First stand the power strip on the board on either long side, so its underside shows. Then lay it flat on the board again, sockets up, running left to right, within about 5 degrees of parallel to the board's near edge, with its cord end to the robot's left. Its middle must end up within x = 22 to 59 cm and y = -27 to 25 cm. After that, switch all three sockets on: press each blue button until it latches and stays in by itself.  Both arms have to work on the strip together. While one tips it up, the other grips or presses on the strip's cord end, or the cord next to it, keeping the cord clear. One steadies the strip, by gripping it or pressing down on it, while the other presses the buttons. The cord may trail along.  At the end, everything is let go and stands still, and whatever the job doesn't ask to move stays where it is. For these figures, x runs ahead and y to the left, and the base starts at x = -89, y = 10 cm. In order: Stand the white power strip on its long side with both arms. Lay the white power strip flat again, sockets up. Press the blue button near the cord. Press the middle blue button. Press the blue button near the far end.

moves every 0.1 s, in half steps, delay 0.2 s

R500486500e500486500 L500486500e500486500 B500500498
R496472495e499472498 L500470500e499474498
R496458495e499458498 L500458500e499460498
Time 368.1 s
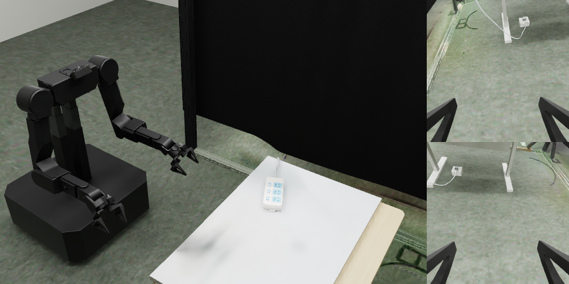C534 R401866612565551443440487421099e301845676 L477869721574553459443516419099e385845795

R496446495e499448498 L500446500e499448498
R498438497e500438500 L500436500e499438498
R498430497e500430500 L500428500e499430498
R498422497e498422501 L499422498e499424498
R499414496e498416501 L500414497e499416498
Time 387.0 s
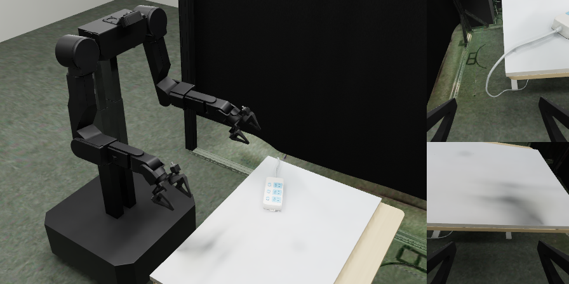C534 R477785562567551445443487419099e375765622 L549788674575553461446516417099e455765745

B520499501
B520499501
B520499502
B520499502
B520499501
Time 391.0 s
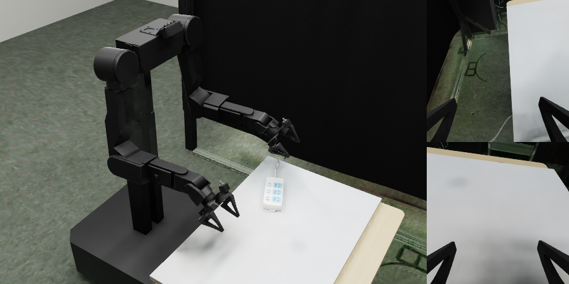C534 R520785537568551447445487417099e416765594 L589788650576553463448516416099e494765719

B520500501
B520500502
B520500502
B521500501
B521501501
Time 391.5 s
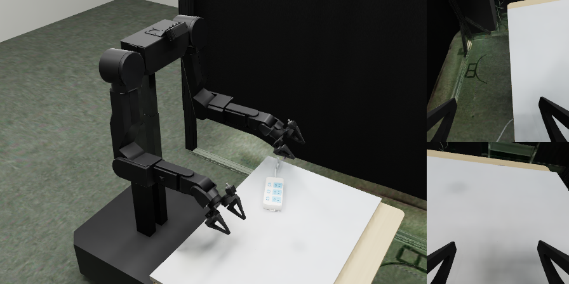C534 R525785534568551447445487417099e422765591 L594788648576553463448516416099e498765716

B521501501
B521501502
B520500502
B520500501
B520500501
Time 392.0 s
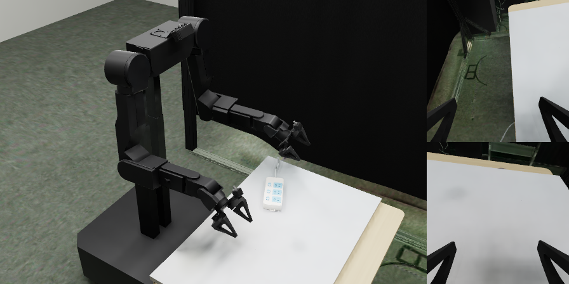C534 R531785531568551447446487417099e427765588 L600788645576553464449516416099e503765712

B520500501
B520501501
B520501502
B521501502
B521501501
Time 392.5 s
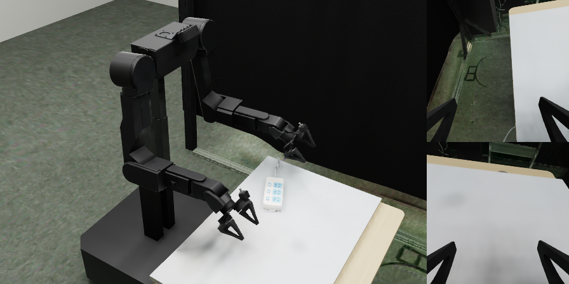C534 R536785528568551447446487417099e432765584 L604788642576553464449516416099e508765709

B521500501
B521500501
B520500501
B520500502
B520501502
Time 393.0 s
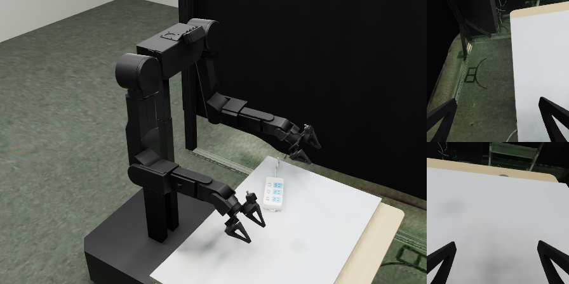C534 R542785524569551448446487417099e437765581 L610788639577553464449516415099e513765706

B520501501
B521501501
B521500501
B521500501
B521500502
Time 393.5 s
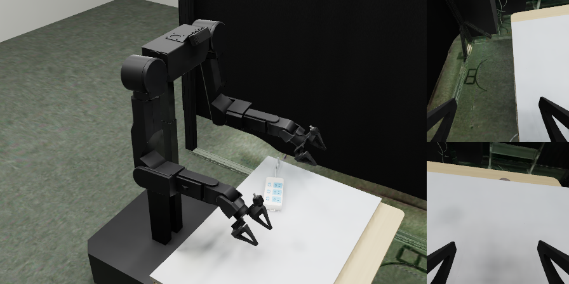C534 R547785522569551448446487417099e443765578 L615788636577553464449516415099e518765703

B520500502
B520501501
B520501501
B515501501
B511501501
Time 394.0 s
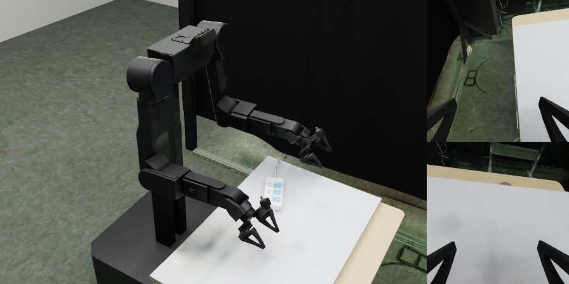C534 R552785518569551448447487416099e448765574 L620788633577553464450516415099e523765700

B506501501
hold
hold
hold
hold
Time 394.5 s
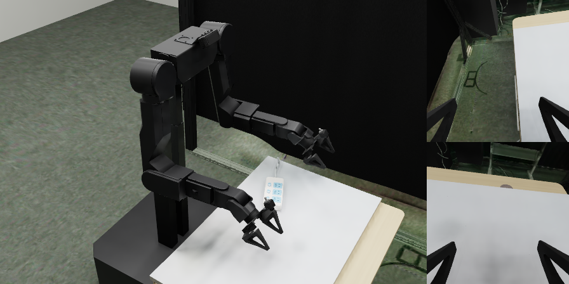C534 R555785517569551448447487416099e450765572 L622788632577553465450516415099e525765699

R502496511499488503500 L489496497500508504500
R505494523499476505500 L476494496502516511500
R500488531497462507500 L466486497503524512500
R496484535494452509500 L458482504507528515500
R496484540491450512500 L452482506508532516500
R501484544493448511500 L449480496505534516500
R505482544494448509500 L453482500505532516500
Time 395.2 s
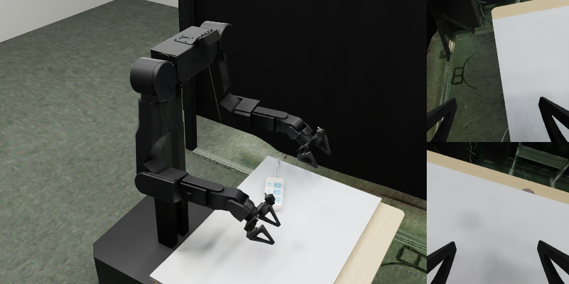C534 R556784525578554470474485405099e445762564 L614787630561563452433509426099e527763704

R504480537492448510500 L451484500506532517500
R507478535493448511500 L451486500508532516500
R505484535493450511500 L453482496505534516500
R504494533496450512500 L455482495505534516500
R500500535496450512500 L462482495507532515500
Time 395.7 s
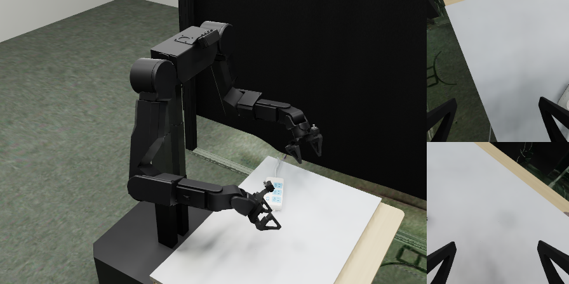C534 R557781539579560507523481405099e444754549 L600785628531574441414496450099e532760713

R502506529494452513500 L463484492504532514500
R500508531494452513500 L462494495505532516500
R503516531495452515500 L460508499507532519500
R502520529495452515500 L464516498507532519500
R502526527494452513500 L464520498507532519500
